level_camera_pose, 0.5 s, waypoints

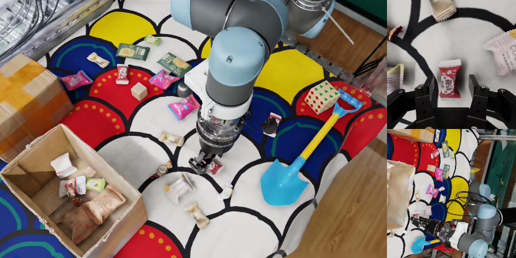R 72 725 322, -1 100 0, 69 0 72, 55. Camera 744, 4 87 49, 100 -4 0
R518681331499600500569500572055

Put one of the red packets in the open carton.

R518682331500600500569500572029
